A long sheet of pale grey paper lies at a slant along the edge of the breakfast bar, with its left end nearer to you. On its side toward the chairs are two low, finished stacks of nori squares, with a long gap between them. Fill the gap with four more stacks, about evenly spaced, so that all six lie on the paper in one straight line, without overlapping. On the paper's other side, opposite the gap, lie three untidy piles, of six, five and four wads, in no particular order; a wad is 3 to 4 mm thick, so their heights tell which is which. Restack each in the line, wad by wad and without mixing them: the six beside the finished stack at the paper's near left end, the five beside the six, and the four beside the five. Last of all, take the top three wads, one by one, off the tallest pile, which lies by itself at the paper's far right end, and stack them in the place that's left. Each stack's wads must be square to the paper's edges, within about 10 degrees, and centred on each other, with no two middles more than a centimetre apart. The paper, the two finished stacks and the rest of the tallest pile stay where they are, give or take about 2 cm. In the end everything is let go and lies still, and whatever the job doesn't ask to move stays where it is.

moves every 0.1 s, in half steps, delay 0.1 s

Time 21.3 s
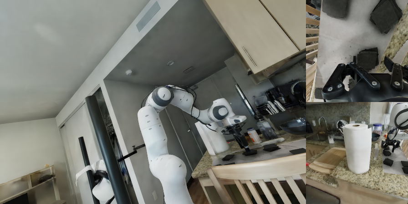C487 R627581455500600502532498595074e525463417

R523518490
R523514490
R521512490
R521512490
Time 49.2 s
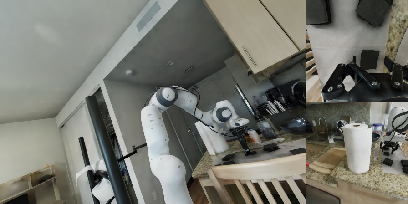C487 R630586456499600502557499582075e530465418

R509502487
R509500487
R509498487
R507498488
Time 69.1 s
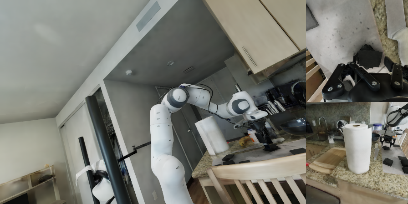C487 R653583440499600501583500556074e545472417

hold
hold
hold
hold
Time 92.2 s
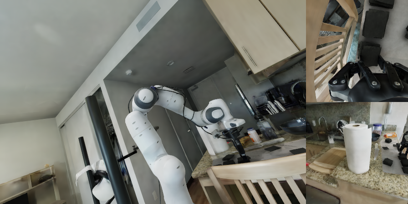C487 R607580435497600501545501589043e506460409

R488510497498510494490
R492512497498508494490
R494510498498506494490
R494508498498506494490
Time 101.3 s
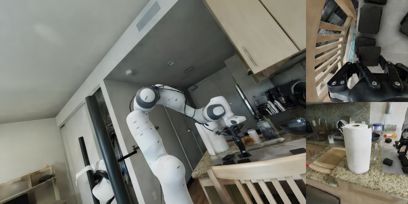C487 R610577436496600501548501588049e507460410

R482506503499512492490
R494508504499512492490
R500510504499512492490
R504512504499512492490
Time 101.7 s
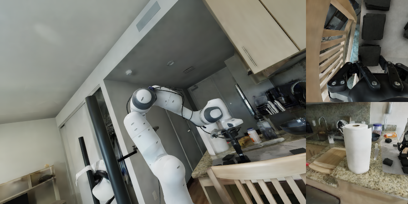C487 R605579435497600501551501586049e503460409

R508512505498510494490
R510512505498506494490
R514508505498504494490
R516504505498504494490
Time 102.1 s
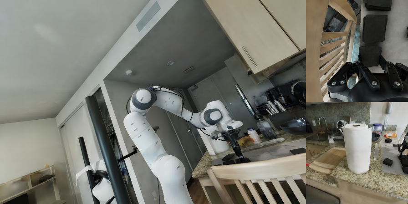C487 R604581435497600501554501584049e503460409

R516502507498504494490
R517500507498504494490
R517498507498504494490
R518498505498502494490
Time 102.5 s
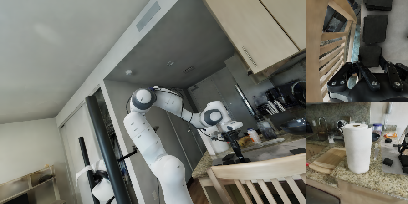C487 R604582435498600501555501584049e503460409

R514500505
R510500503
R506502500
R504502498
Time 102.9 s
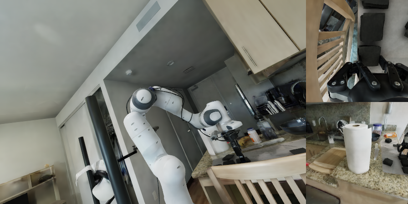C487 R605581436500600500555500583049e503460409

R504502498
hold
hold
hold
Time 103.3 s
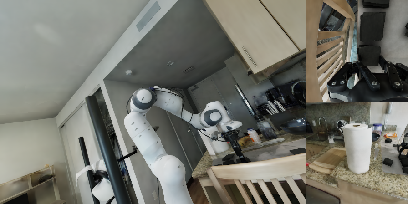C487 R605582436500600500555500583049e503460409

hold
hold
hold
hold
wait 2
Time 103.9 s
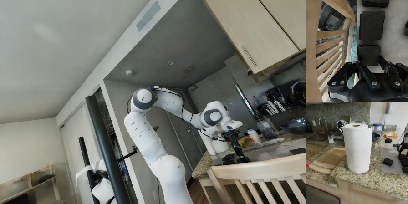C487 R606582436500600500555500583049e504460409

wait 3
R498500500500500500526
R498500500500500500526
R498492500500500500525
R498486500500500500515
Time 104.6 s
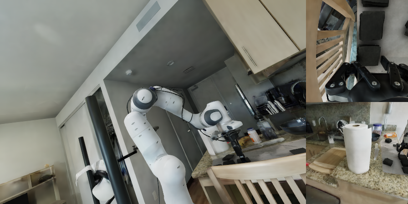C487 R606582436500600500555500583064e504460409

R497476516500512500506
R494470532500524502500
R489470561500532502500
R488474583500536500500
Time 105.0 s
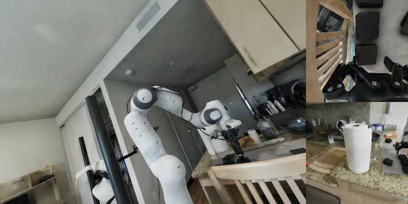C487 R607580438500600500560500580075e504460409

R486482575500530500500
R486490581502528502500
R488496585502530502500
R490500585504528504500
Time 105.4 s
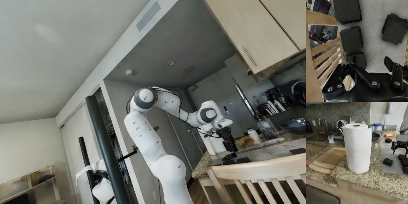C487 R606577448502600499570500572075e503460411

R489506589504530504500
R492510586504530504500
R492510578504530504500
R493514568504530504500
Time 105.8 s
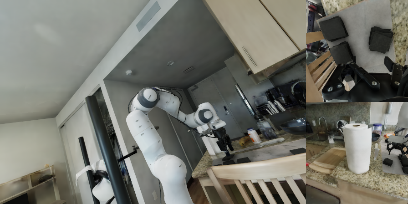C487 R605577460502600499580499560075e506460413

R494516556504528504500
R497516546504526504500
R497514540504522502500
R498516532504522502500
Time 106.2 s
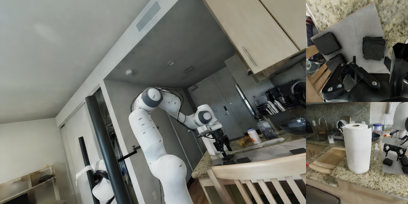C487 R604579467501600498587500550075e510460415

R498518526504524502500
R498520520504526500500
R499516518504522500500
R499516516504514500500
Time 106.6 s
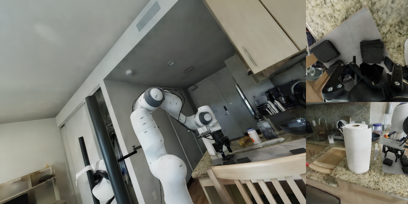C487 R604581469500600498591501540075e512461417

R499514514504508500500
R499510512504506498500
R499508512504504498500
R499504510
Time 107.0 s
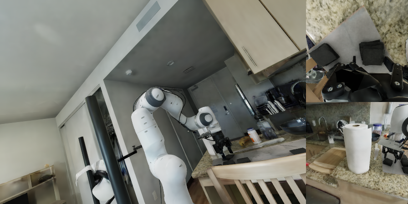C487 R604583470499600498593501537075e513461417

R497504510
R497502510
R497502510
R495502508
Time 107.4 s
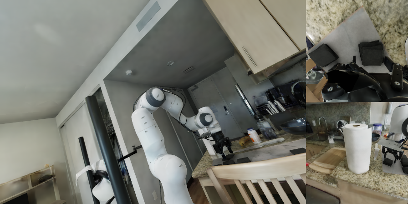C487 R605583470500600499593501537075e514461417

R496504504
R498504498
R498502496
R498500496
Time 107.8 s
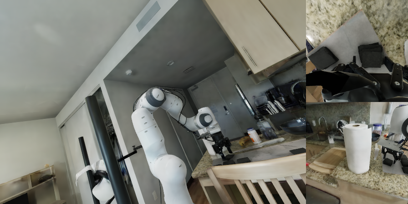C487 R604584471500600500593500536075e514461417

hold
hold
hold
R500498500500500500466
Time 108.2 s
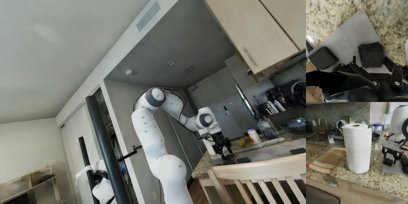C487 R604584471500600500594500535075e514461417

R500498498500500500466
R500498498500500500468
R500498498500500500479
R498498498500500500489
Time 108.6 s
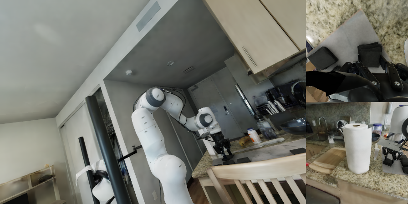C487 R604583471500600500594500535050e514461417

R496502498500500502492
R498492498500500502492
R498484498500500502492
R503468484500488500490
R508454471498478500490
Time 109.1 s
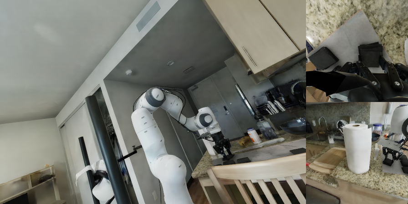C487 R604583471500600501594500535049e513461417

R518452445498472502490
R526454424498470502490
R526464426500476502490
R526476422500476502490
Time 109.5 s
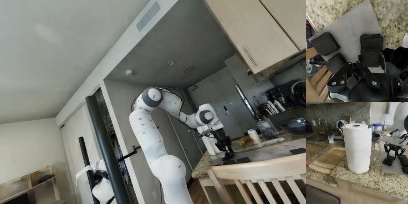C487 R606579466501600500589499545049e510460416

R526486418500476502490
R524492416500476502490
R525494408498476502490
R525494406498474502490
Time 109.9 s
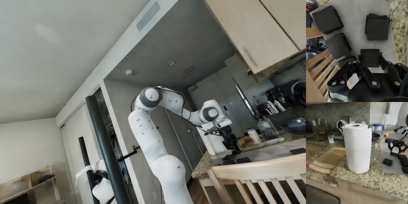C487 R612577452501600501583499556049e510460413

R525494406498474502490
R527498406498472502490
R527502408496472502490
R526506418496474502490
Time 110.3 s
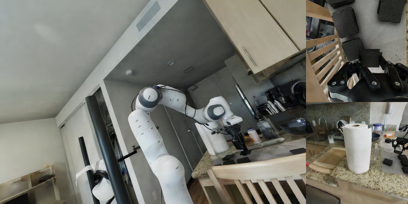C487 R616577439500600502575498566049e511460411

R523518430496474502490
R522526444496476502490
R522530453494478500490
R521528463494480500490
